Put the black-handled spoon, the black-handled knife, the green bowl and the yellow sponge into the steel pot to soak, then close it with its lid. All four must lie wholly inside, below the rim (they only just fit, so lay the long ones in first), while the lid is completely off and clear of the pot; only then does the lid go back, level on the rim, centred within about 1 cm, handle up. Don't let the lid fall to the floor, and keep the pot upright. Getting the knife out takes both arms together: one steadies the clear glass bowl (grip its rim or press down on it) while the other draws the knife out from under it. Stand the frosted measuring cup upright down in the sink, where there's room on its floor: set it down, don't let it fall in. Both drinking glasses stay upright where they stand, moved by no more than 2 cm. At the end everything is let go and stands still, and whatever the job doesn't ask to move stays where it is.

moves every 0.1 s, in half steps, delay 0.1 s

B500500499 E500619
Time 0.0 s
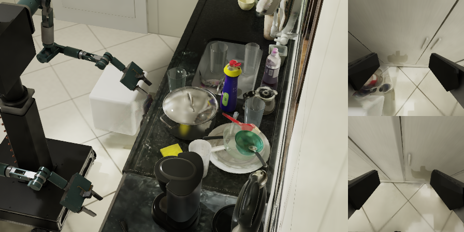C545 R420958563573567484478501403080e283915590 L469956759573566481476498403080e335915800 E500531

E500619
E500575
E500519
hold
hold
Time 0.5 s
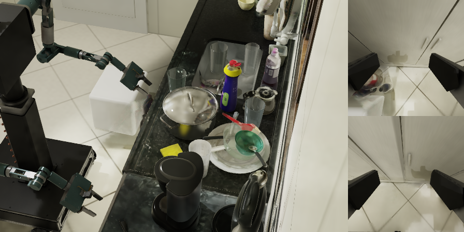C545 R420958563572567484478501403080e283915589 L470956759573566481476498403080e335915800 E500552

R494454501503496505500 L485466471500510500500
R487406505506494509500 L468430444500518500500
R490388500504494507500 L466420436498520500495
R488388503504494509500 L468422436498522500495
R488386501504494509500 L466420436500522500495
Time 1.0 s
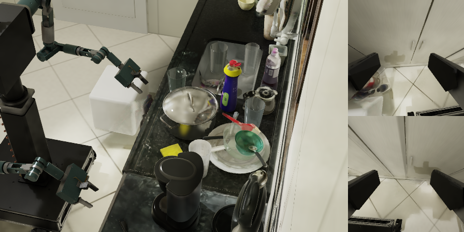C545 R416941564568573491482504402080e287914584 L463943747569566471464497407077e337914802 E500552

R490388500504494509500 L466416436500520498500
R490390500504494509500 L467418434498520499495
R490388502506492509500 L467420434498522500500
R488380503506492509500 L469420433500522500495
R496430499 L481448465500512498500
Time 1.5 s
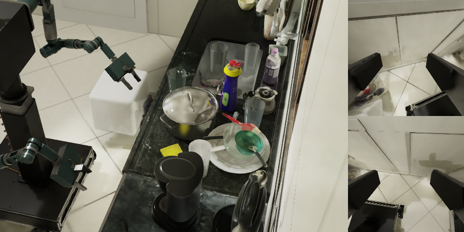C545 R412912566560580500488509401080e301906573 L454922729562566457446496416070e347907806 E500552

R496432499501498506500e540466463 L476446469500512498500e794220774
R485404506505496511500e577466444 L466428447499518502500e867150770
R491386504504494507500e581450451 L454434454507526504500e800176680
R500436500 L468474520514512507500e667254603
R496434501503498503495 L483458506511512501494e560370524
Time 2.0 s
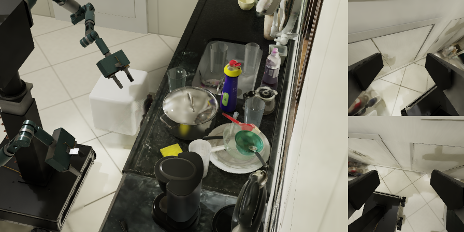C545 R410889567555584505492511401080e314892564 L446904712554564445433494426068e387871834 E500552

R493452504503498505495 L488462484502508500494
R497430503503496503500 L481450464498512500500
R495450503 L483464471500510500500
R497432505503498503494 L479452466500510498500
R488406511504496509494e540416471 L467430442499520502500
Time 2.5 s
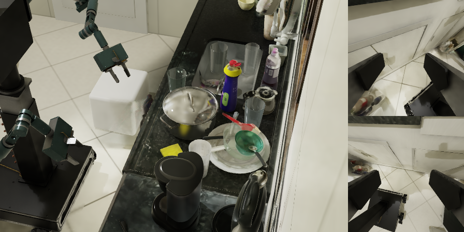C545 R408874568551586509494514401075e320879562 L442894707549565442426495433063e395852834 E500552

R497432505e518434475 L479448464500510500500
R497432503501498504494 L481444464500510498493
R488404511504496509494 L466430445498520500493
R493384512506494509492 L464418437498522500495
R491384513506494509494 L465414434498520500500
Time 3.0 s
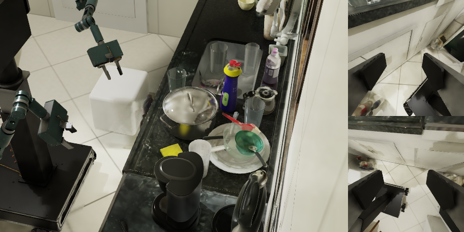C545 R405852570543589514496517402065e330860557 L433879694538566435417494445057e398845826 E500552

R491386513504496507492 L465412433498520499495e539472443
R495388514503496505493 L465416434498520500500
R493386514506494507492 L465414434498520499495
R493386512506494507494 L465414433498522499500e524496424
R493384512504494507492 L465416433498522500495e518506413
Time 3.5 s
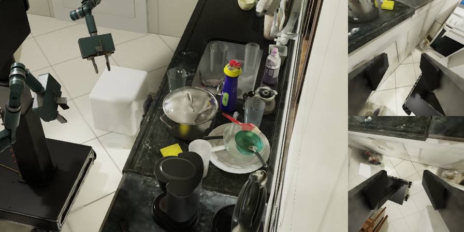C545 R402823573535592521500522402053e348837556 L423856677524565428407493463050e407837811 E500552

R493384514506496507493 L464414431496520501500
R498432509 L479440456498514499500
R501482504e499482488 L488464476500508498500e494522452
Re492496483 L492478483500504500500e484540451
L487480481499506502500
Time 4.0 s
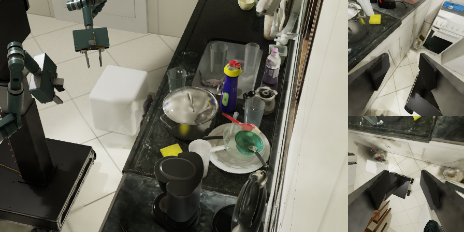C545 R401805576530592525502525403046e357820557 L417841665514564425403493476046e410837794 E500552

L489478482498506500500
L491478482500506498500e490516461
L489478482e487522454
L487476481497504503500
L490482486498506500494
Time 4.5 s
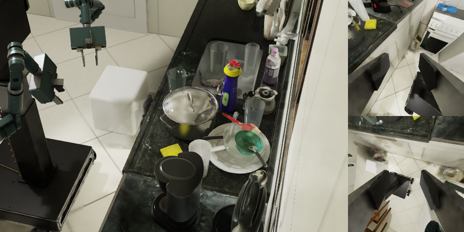C545 R401805576530592525502525403046e357820556 L414835660511564424402493481046e408840784 E500552

L495484489500504500494
L495484489500504500500e492512467
Re493496487 L495486489e487516464
Re492496485 L490484486498504500500
L494488491
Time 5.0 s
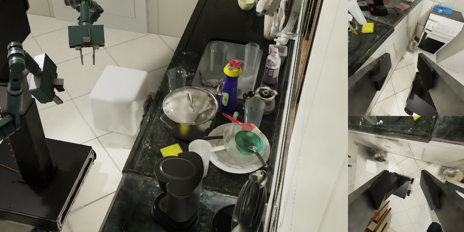C545 R401805576530592525502525403046e356820555 L412832657508563423401493484041e407841778 E500552

L496490493
L496492493500502500500e493508479
L499492494e490510478
L497492495
L497492495500502500500
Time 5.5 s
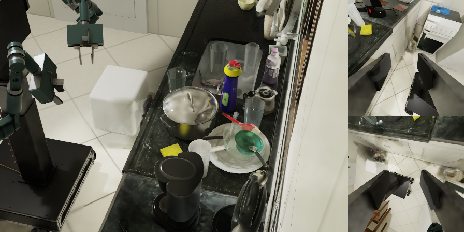C545 R401805576530592525501525403046e356819554 L411829655506563423401493486041e406841774 E500552

L499492494
L499494496
L497494497500502500500e495504489
L497494495e495504487
Re495496489 L497492495
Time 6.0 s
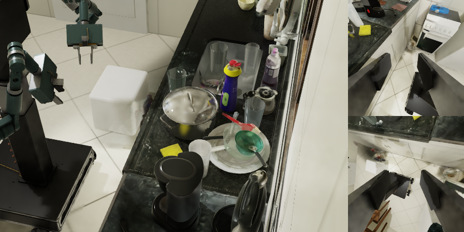C545 R401805576530592525501525403046e356819554 L411828654505564423401493487041e406841772 E500552

Re493496489 L499494496500502500500
L499494494
L499494494
L497494497500502500500
L498496499
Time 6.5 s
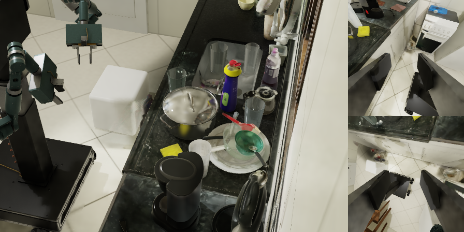C545 R401805576530592525501525403046e355819553 L410827653504564423401492489041e406840770 E500552

hold
hold
hold
Re483490473
Re467482450
R499500494e462478448
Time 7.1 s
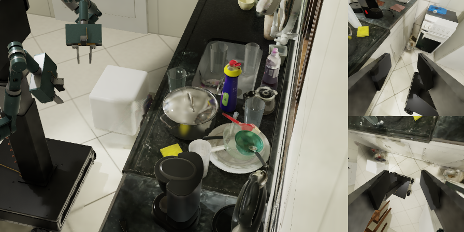C545 R401805577530592525502526403046e353818549 L410827653503564423401492489041e406840770 E500552

Re459472444
Re452466440
R498502499e445460435
R496502501e441454434
R496504499e437450437
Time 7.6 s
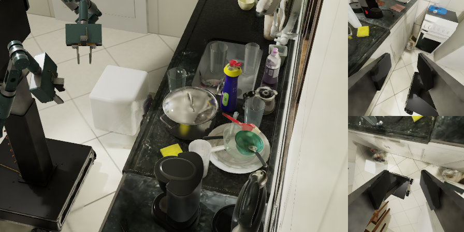C545 R402805576531592524503524403046e344812538 L410827653503564423401492489041e406840770 E500552

R496504499e438448441
R496504499e435442446
R496504499e434438448
R495504497e433434455
R498502499e434432459
